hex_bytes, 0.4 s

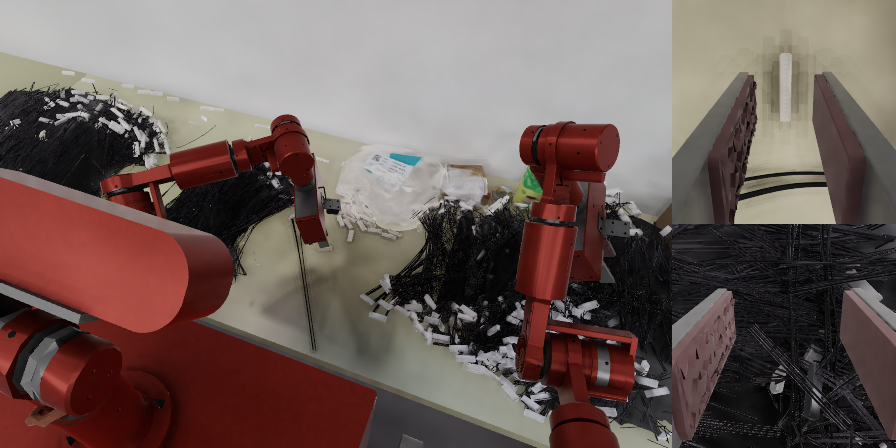R 437 628 426, 62 78 -7, -31 17 -93, 41. L -29 786 603, 17 98 2, 8 1 -100, 21. Camera 832, 0 78 63, 100 0 0

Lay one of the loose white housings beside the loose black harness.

8008008008008008008EE7FA83194480780A810C75
